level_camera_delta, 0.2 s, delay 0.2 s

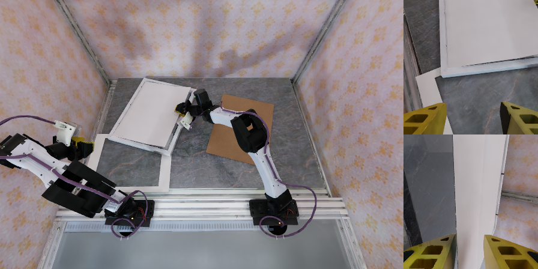R -127 793 584, -87 43 24, -42 -90 12, 21. L -443 634 324, 31 67 68, 92 -1 -40, 45. Camera 852, 0 87 49, 100 0 0

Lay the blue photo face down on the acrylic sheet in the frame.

R525507489493499483508 L500500500500500500501
